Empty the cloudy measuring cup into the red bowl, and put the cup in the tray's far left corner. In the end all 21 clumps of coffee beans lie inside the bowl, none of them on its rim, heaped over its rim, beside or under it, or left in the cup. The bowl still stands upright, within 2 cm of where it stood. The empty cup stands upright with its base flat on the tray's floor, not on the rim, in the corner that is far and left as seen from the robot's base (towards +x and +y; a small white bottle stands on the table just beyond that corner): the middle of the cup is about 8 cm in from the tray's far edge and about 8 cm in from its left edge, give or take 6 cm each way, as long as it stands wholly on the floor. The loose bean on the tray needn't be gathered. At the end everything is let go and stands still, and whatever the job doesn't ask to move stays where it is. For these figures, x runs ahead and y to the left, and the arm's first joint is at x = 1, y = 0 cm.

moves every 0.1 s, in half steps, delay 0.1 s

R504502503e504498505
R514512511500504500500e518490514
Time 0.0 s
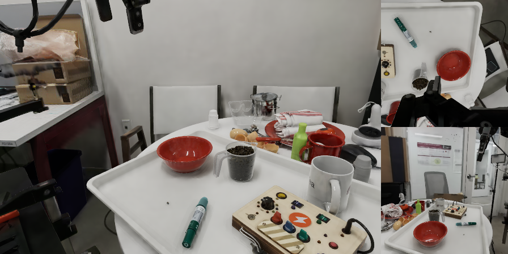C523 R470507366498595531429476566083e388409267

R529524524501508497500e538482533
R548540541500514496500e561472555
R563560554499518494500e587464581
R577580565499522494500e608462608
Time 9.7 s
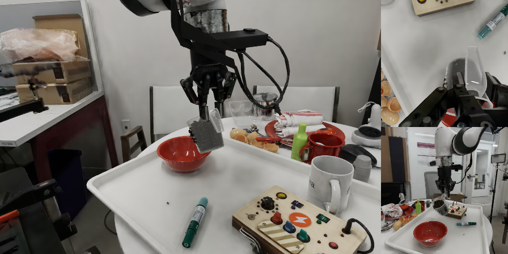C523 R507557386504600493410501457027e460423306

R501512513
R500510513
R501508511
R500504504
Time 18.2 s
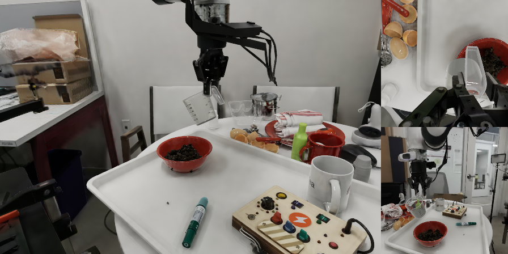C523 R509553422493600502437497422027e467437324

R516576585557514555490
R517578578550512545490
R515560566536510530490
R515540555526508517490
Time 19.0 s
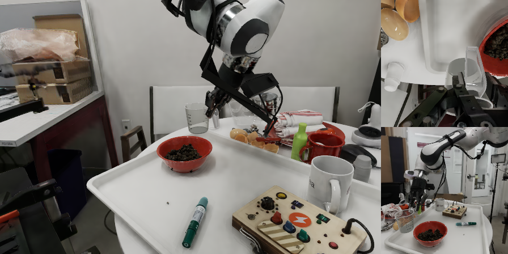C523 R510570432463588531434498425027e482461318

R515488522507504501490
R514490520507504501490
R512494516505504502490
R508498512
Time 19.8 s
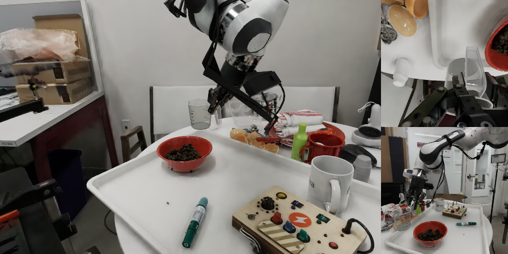C523 R512569434463586534432500427027e482462319

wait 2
R499504498
R499508498
R499522498501500497490
R499534498
R499548498
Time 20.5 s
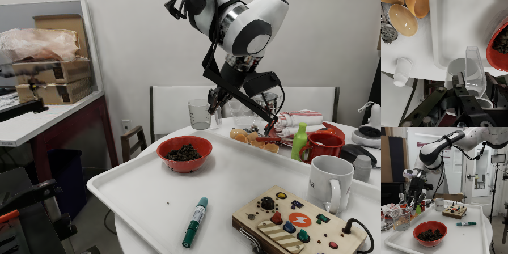C523 R512570435463586535432501427027e482463319

R498556496
R500560496
R505558496
R507554497
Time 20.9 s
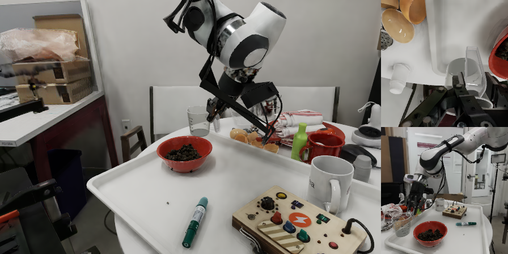C523 R511576435463586536432501427027e483466320

R507548497
R507542497
R507538497496498495490
R509532496496498495490
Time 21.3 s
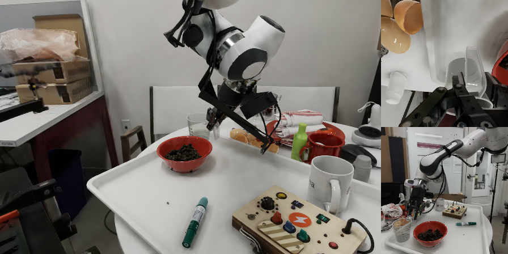C523 R510583435462585536432501427027e483471321

R509526496497498495490
R509520496497500495490
R508514494497500495490
R507510492496498495490
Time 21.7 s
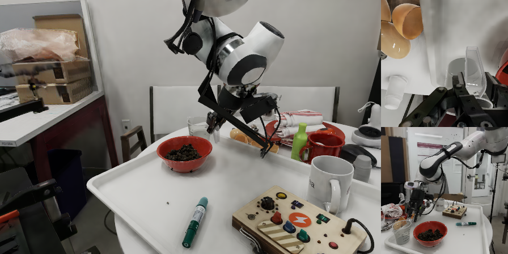C523 R510585435463585537431501427027e483473322

R507508492496498495490
R507508492496498495490
R506510493496498495490
R505508491496498495490
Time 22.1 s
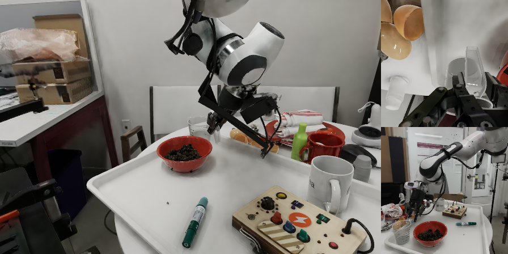C523 R511586435463586536431501427027e483473322

R504506494
R503502496
R500502496
R500502496
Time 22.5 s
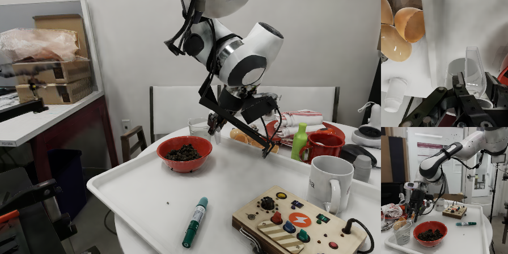C523 R511586435464586535432502426027e483473323

R500502496
R500502496
R500502496
R500502496
R500502496
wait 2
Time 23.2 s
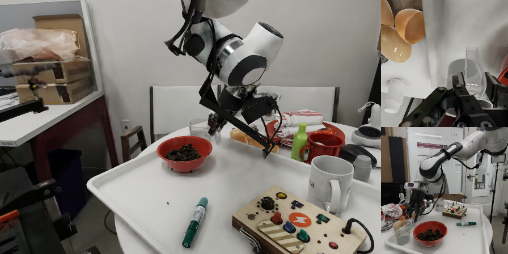C523 R512587435464587535432502427027e483473323

hold
hold
hold
R497500499500500500531
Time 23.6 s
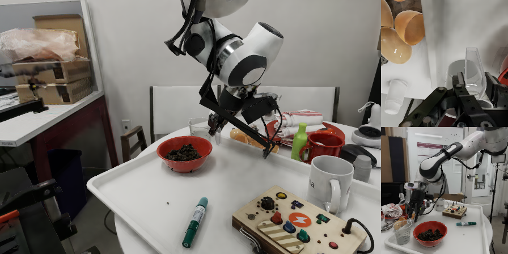C523 R512587435465587535432502427027e483473323

R497500499500500500531
R497500499500500500531
R497494504501500502523
R496490506503500501514
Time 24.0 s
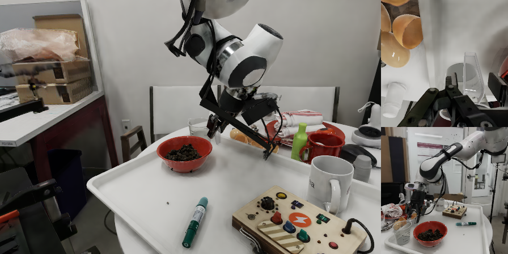C523 R512588434465587534432501427048e483473323

R496490506503500501506
R498490505
R498490505
R497492504
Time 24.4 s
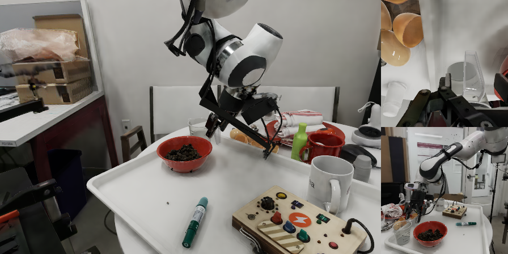C523 R512588434465587534432501427058e483473323

R498496501
hold
hold
hold
R501494497
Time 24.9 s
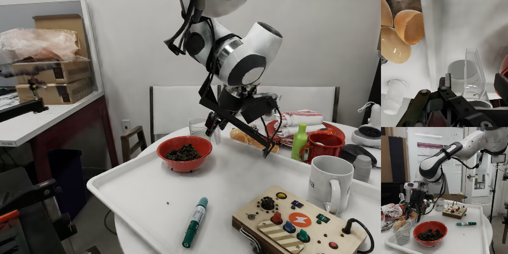C523 R511587435465587534432501427058e483473323

R505488496
R509470491501500502525
R514456487500500500525
R517432479498500501523
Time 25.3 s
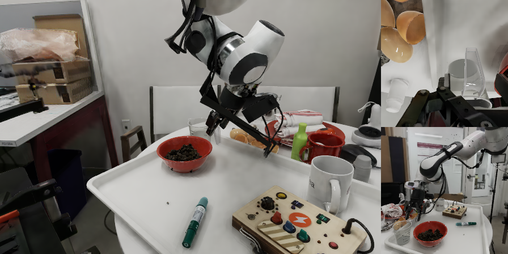C523 R513585434465587535432502427065e483471322

R519412474499498503513
R514398469
R512392468495498504500
R506404471495498504500
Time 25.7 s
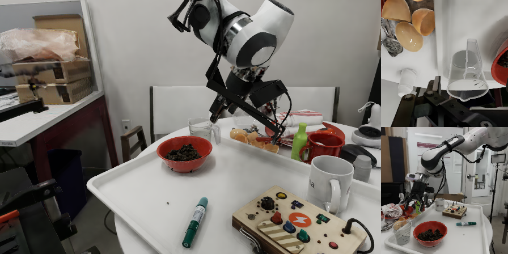C523 R517573432466587537431504428083e483465318

R501416478495498504500
R494442483
R492460488
R491478491
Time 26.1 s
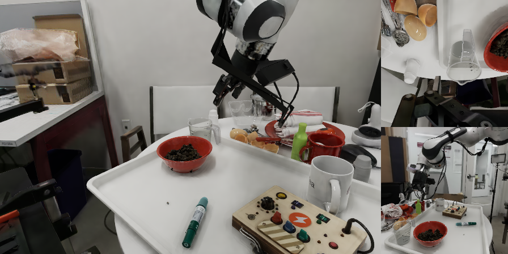C523 R519561430466587536431503428082e481457315

R492488493
R493494494
R493494494
R496494497
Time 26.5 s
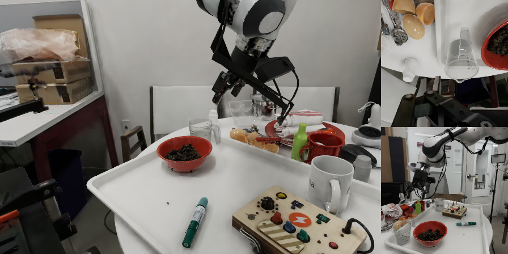C523 R518560429465587535431502427082e481456315

R499494498
R503496501
R503498501
hold
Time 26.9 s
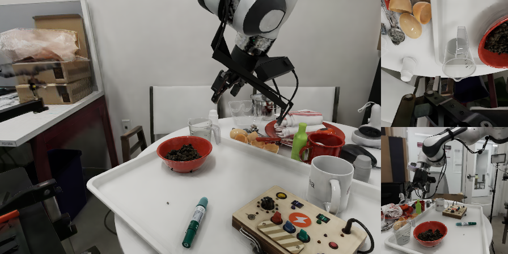C523 R517559428464587535431500427082e481455314

hold
hold
hold
hold
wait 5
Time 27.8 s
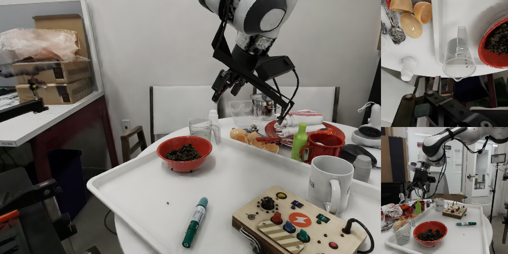C523 R518559428464587535432501427082e481455314

hold
hold
hold
hold
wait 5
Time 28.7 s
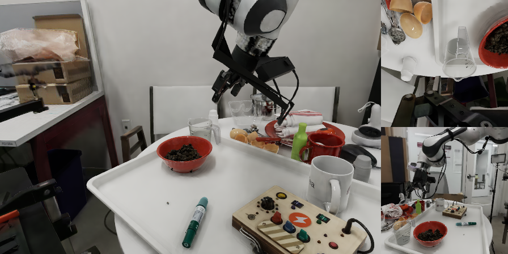C523 R518559428464586535432501427082e481456314

done
